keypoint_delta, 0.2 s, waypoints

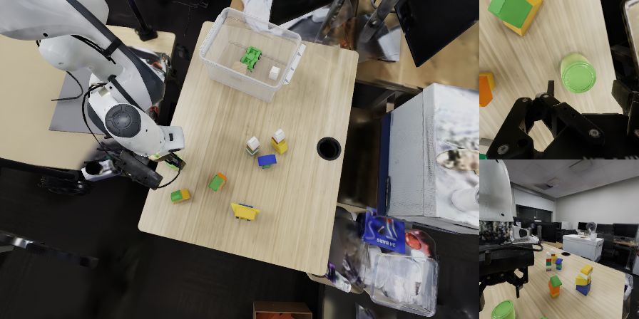R -236 787 180, -1 100 0, -84 -1 55, 77. Camera 876, 0 98 22, 100 0 0

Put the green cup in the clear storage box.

R500501501497499503504499497
